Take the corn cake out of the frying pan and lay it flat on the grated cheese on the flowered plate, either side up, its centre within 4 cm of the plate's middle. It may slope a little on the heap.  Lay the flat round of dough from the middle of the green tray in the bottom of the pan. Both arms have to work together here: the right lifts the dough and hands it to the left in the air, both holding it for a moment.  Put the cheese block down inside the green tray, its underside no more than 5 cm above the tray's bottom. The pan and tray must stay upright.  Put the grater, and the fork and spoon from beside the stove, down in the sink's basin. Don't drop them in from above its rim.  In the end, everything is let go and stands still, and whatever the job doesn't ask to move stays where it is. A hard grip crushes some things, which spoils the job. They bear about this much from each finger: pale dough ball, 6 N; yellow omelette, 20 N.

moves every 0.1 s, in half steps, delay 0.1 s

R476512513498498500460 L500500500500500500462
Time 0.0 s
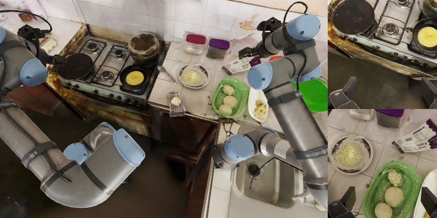C563 R599655399497588548600500505088 L376655383497589546600500506087

R450524527496496499460 L500500500500500500462
R408544551491494498460 L500500500500500500463
R386556562487494497460 L500500500500500500478
R368566574485492497460 L505522515498500490492
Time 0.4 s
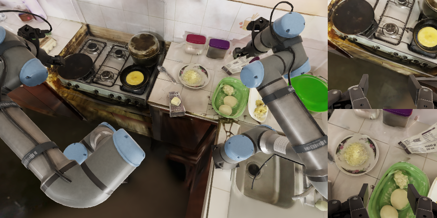C563 R586662407497590543600499508047 L376655383497589546600500506050

R366562574485492497460 L512544530496500482500
R364564575487490498463 L521582555494500469500
R364564573487490498479 L526600568492500461500
R364564575487490498493 L529616580490500453500
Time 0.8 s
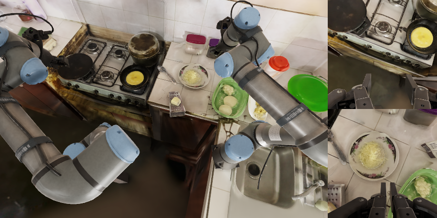C563 R562673420496594535599499514001 L379666391512590543599484506050

R362562575485492497500 L531616579490500453500
R362564575485492497500 L531618579490500453500
R362566573485492497500 L531618579491500455500
R364566575487490497500 L531616581490502453500
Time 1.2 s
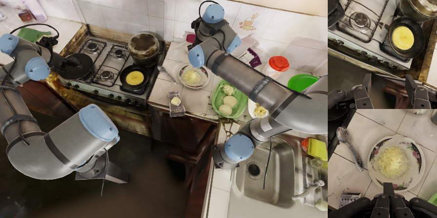C563 R537685433496597526598498519000 L384687406538585538590456508050

R364564575487490497500 L531616579490502453500
R364564575487490498500 L531616579490500453500
R364566573485492499500 L529614580491500455500
R365570569485492497500 L531614579491500455500
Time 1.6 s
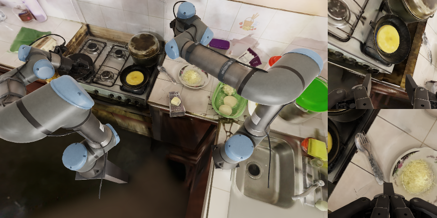C563 R513696447496598518597499525000 L390708420561572533573433511050

R366572564487492497500 L530612577491500457500
R368578552489492496500 L537610570492500463500
R370584543489494498500 L540606563494500469500
R373592528489494498500 L545602550495500476500
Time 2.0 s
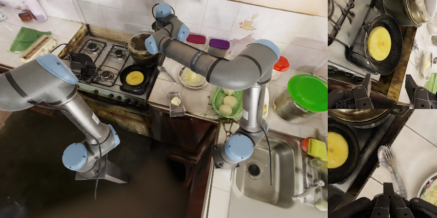C563 R489710457498599510595499530000 L396728433577557529555418515050

R378594521492496500500 L548598543496500482500
R383600508494496499500 L552592534498500488500
R388602501 L555590530498502492500
R393604487 L549576521
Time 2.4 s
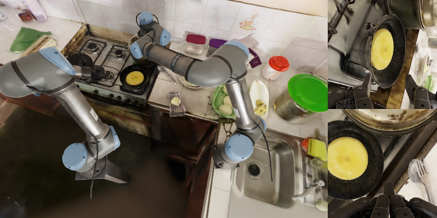C563 R468727460498600505595500532000 L404745440582550529548414516050

R398604480498498500500 L544566515
R418588478 L526536507
R435572483 L513518503
R467538488
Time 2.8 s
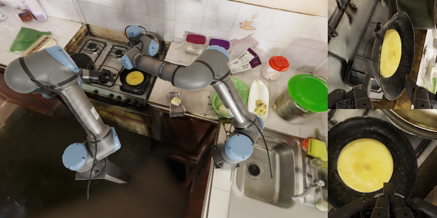C563 R453744456498600505595501533000 L410753442582550528547413516050

R485516495
hold
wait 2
R514522509505500485500 L520506506
R530546518510500469500 L537512511
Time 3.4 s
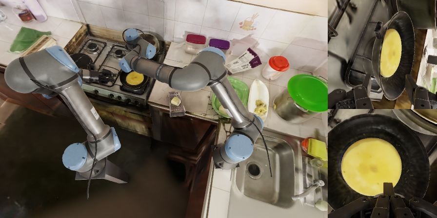C563 R451746456499600505595499533000 L411753442582550528547413516050

R546574527517500454500 L552518516
R555586530518500449500 L550520516
R541580522513500463500 L542518514
R525568513508500478500 L530516508
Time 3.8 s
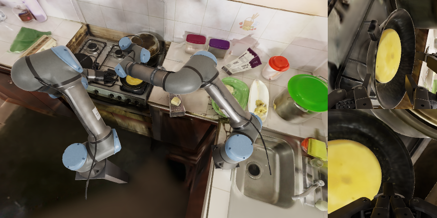C563 R460760461528595515590469531000 L420757445582550528547413516050

R507554503503500493500 L515508503
R502548502 L506504501
R500532500
R500516500
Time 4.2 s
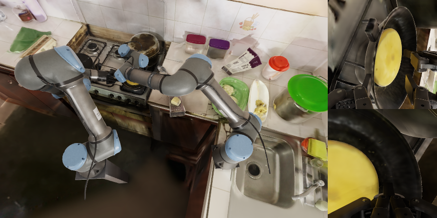C563 R461768461530594516589466530000 L421758445582550528547413516050

R482506493495500507500
R465506487493500516500
R449506482491500524500
R449506482491500526500
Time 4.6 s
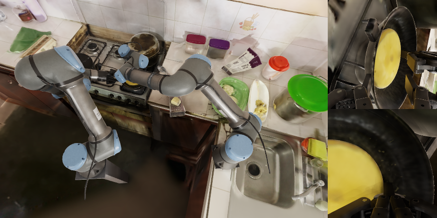C563 R456769459523596513591474531000 L421758445582550528547413516050

R449502480491500526500
R449502480491500526500
R451502481493500524500
R454502483492500522500
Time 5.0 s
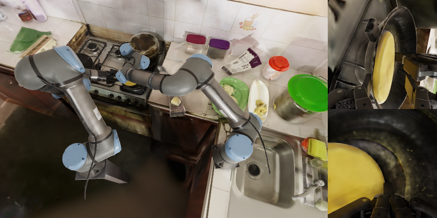C563 R447769456507599508594491532000 L421758445582550528547413516050

R458502486495500515500
R463502487495500513500
R478504492497500507500 L487490497
R487502495 L474480491
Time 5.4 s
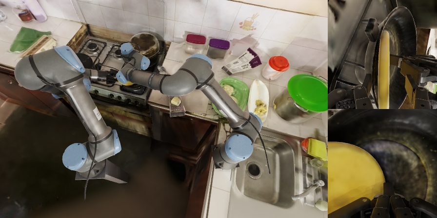C563 R440769454498600505595500532000 L421758445582550528547413516050

L474480493
L487488498
hold
hold
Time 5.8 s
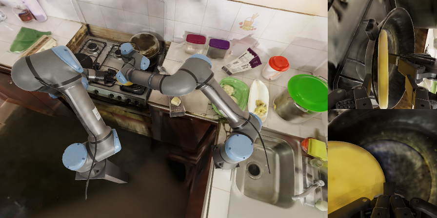C563 R440770453498600505595500533000 L418755444582550528547413516050

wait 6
L498500500500498500461
L498500500500498500461
L500500498500500500462
L502500500500500500477
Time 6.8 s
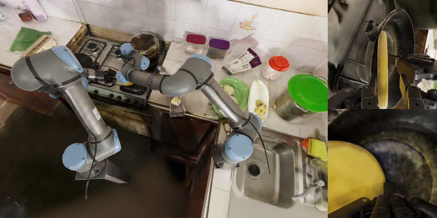C563 R440770453498600505595500533000 L418755444582550528547413516020

R515488505 L500500500500500500491
R531478510
R539448512
R536426515
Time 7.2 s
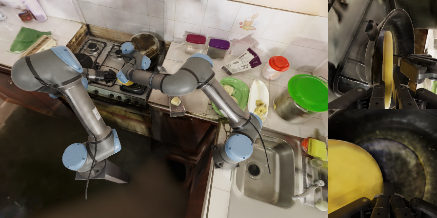C563 R444767454499600505595500533000 L418755444582550528547413516012

R529422510
R525434511
R516462507
R509482504
